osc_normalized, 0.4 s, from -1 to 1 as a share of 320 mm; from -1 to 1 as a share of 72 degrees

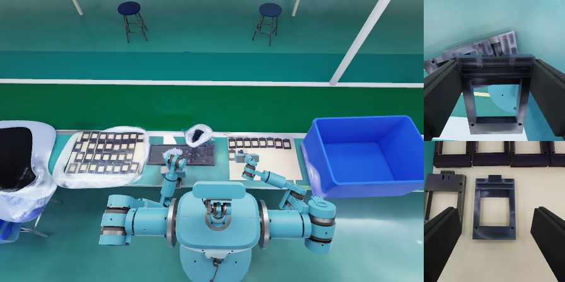R 521 -178 51, 57 4 -82, 5 -100 -1, 57. L 352 259 46, 1 1 -100, 11 -99 -1, 51. Camera -166 12 1403, 51 2 -86, 2 -100 -1

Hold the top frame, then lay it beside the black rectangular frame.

[0.000, 0.000, 0.000, 0.000, 0.000, 0.000, -0.54, -0.001, 0.002, 0.000, -0.004, 0.005, 0.511, -0.12]
